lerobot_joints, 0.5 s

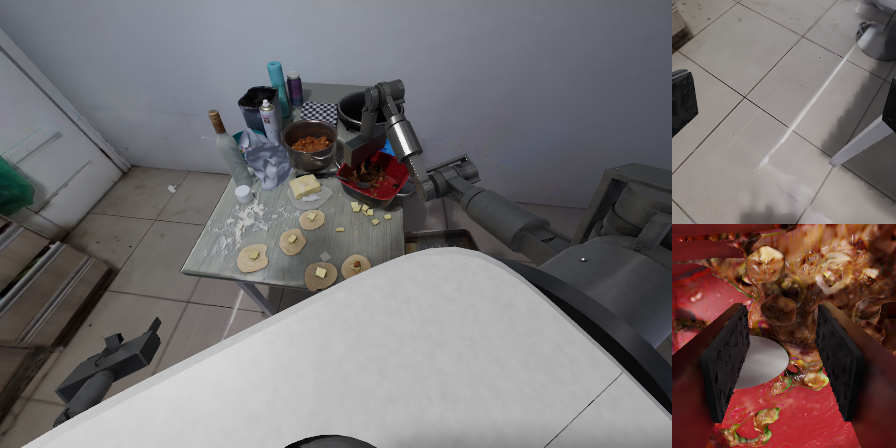R joints 156 -74 -98 -49 11 107 -15, 649 -459 71, 12 -8 -99, 15 -98 10, 33. L joints -87 -37 165 -123 44 68 -98, 436 431 -24, 76 0 -65, 0 -100 0, 94. Torso joints 407. Base. Head -27 55. Camera 55 -30 715, 51 -26 -82, -46 -89 0
{"right_j1.pos": 156.2, "right_j2.pos": -74.1, "right_j3.pos": -98.4, "right_j4.pos": -48.8, "right_j5.pos": 11.1, "right_j6.pos": 107.2, "right_j7.pos": -15.2, "right_grip.pos": 35, "left_j1.pos": -87.2, "left_j2.pos": -37.0, "left_j3.pos": 165.4, "left_j4.pos": -122.6, "left_j5.pos": 43.6, "left_j6.pos": 68.2, "left_j7.pos": -97.9, "left_grip.pos": 100, "t1.pos": 407.4, "forward.pos": 0.0, "left.pos": 0.0, "turn_left.pos": 0.0, "pan.pos": -27.4, "tilt.pos": 54.8}

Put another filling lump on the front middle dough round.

{"right_j1.pos": 155.6, "right_j2.pos": -74.4, "right_j3.pos": -98.3, "right_j4.pos": -47.8, "right_j5.pos": 11.1, "right_j6.pos": 105.2, "right_j7.pos": -15.2, "right_grip.pos": 36, "left_j1.pos": -87.2, "left_j2.pos": -37.0, "left_j3.pos": 165.4, "left_j4.pos": -122.6, "left_j5.pos": 43.6, "left_j6.pos": 68.2, "left_j7.pos": -97.9, "left_grip.pos": 100, "t1.pos": 407.4, "forward.pos": 0.0, "left.pos": 0.0, "turn_left.pos": 0.0, "pan.pos": -27.3, "tilt.pos": 54.8}
